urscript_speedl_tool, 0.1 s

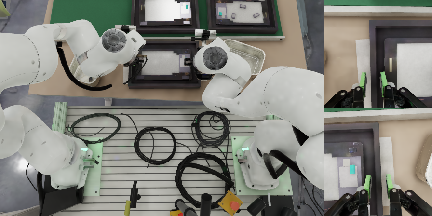R 156 929 501, 1 90 44, 100 -1 0, 25. L -137 933 503, 0 95 30, 100 0 -1, 24. Camera 973, 0 95 31, 100 0 0

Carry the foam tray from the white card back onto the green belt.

speedl(in_tool([-0.004, -0.004, 0.011, 0.00, 0.00, 0.00]), a=5) # right
rq_move(178) # right
speedl(in_tool([-0.004, 0.004, 0.014, 0.00, 0.00, 0.00]), a=5) # left
rq_move(178) # left
